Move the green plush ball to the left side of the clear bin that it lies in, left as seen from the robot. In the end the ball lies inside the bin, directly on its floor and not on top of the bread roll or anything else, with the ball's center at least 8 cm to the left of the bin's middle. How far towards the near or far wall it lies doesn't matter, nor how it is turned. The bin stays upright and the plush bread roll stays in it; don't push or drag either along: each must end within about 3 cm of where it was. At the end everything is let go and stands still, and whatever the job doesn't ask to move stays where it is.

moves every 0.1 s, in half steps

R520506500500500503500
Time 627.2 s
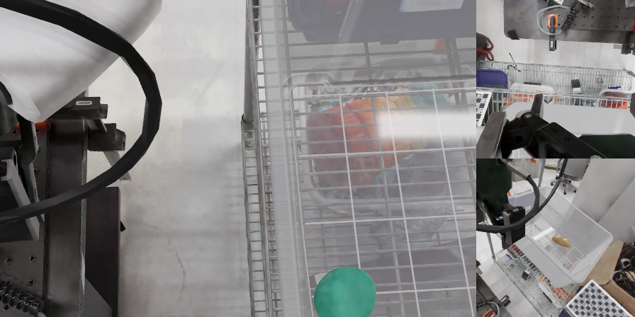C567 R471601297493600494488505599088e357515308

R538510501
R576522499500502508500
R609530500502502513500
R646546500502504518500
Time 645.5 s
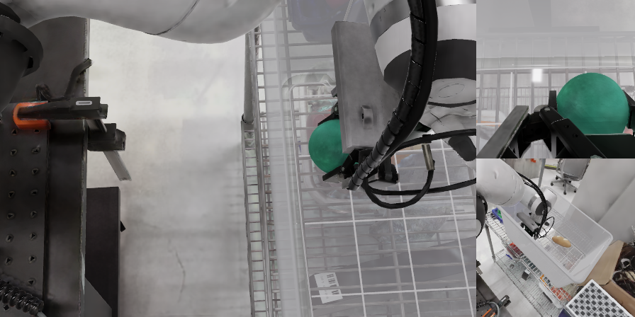C567 R528701337452588498496500600066e454588321

R499496501500500500526
R497496500500500500517
R497496500500500500509
R503478500
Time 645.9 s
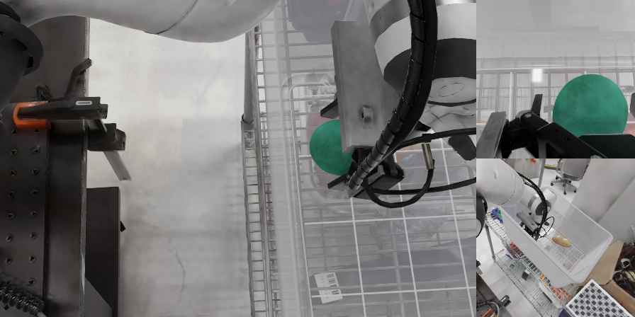C567 R528701337452588497495500600088e454587321

R508462500
R514416500
R517378500
R513350501
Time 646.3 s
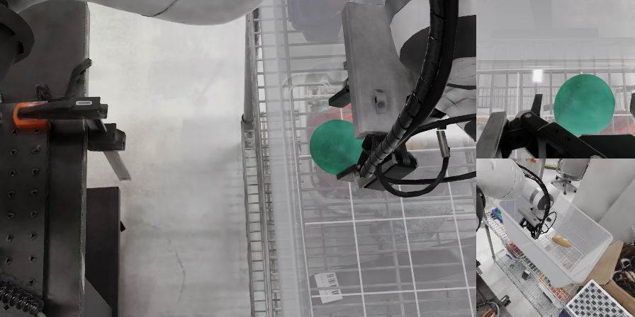C567 R530691337452588497495501600088e454583321

R507338501
R499364501
R492396500
R486446500
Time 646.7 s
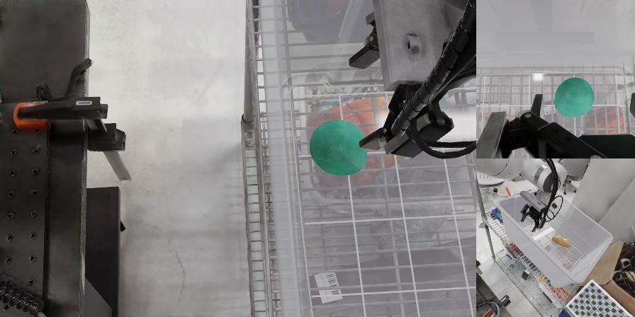C567 R532670338453588497495500600088e452573321

R484480499
R486500500
R486506500
R490504502
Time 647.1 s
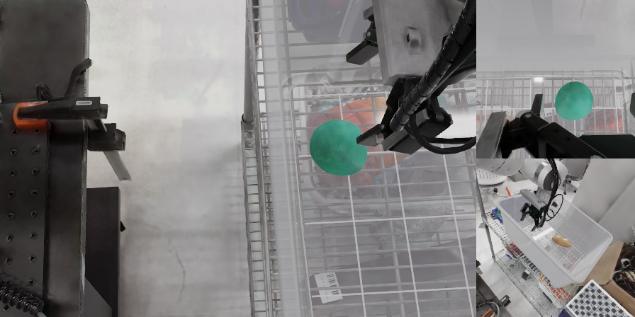C567 R531668337452588497495501600088e451571321

R493502501
hold
hold
hold
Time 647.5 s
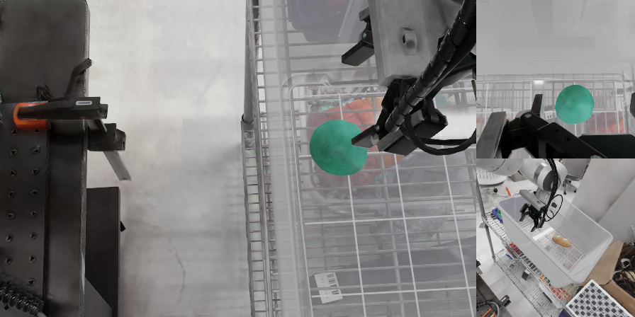C567 R530668337452588497495501600088e451571321

hold
hold
hold
hold
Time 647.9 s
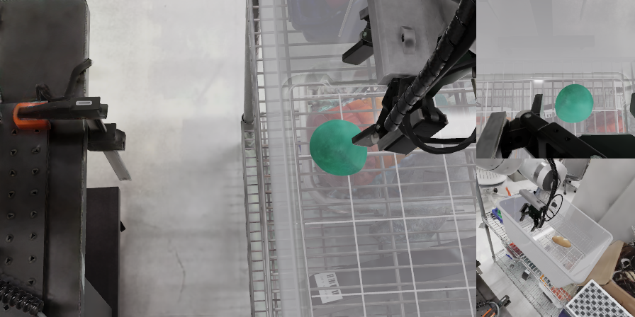C567 R530668337452588497495501600088e451570321

hold
hold
hold
hold
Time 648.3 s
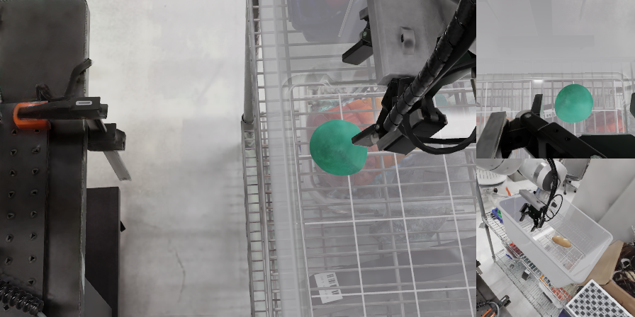C567 R530668338452588497495501600088e451570321

hold
hold
hold
hold
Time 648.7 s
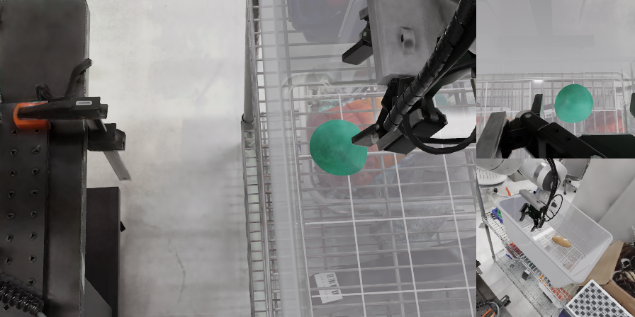C567 R530668338452588497495501600088e451570321

hold
hold
hold
hold
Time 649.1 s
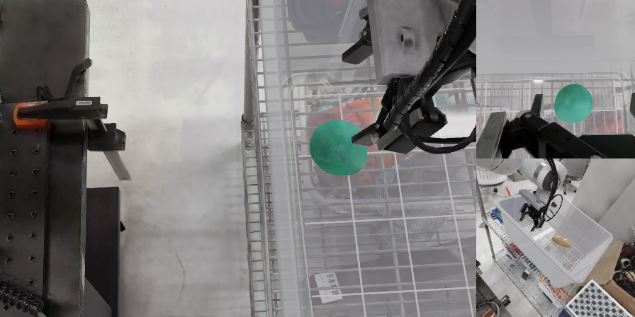C567 R530668338452588497495501600088e451570321

done
